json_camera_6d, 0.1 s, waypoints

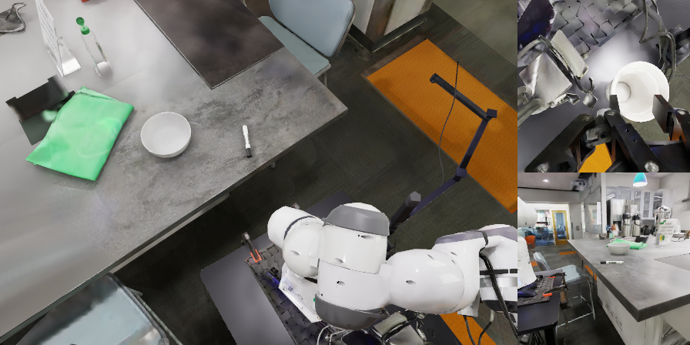R 509 321 1165, -35 27 90, 15 -93 34, 40. Camera 1305, -1 -45 -89
{"arm": {"position": [0.509, 0.321, 1.165], "rotation": [-0.927, -0.250, -0.282, 0.147, -0.929, 0.341], "gripper": 0.040}}

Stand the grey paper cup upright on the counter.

{"arm": {"position": [0.508, 0.335, 1.170], "rotation": [-0.920, -0.296, -0.258, 0.198, -0.917, 0.348], "gripper": 0.040}}
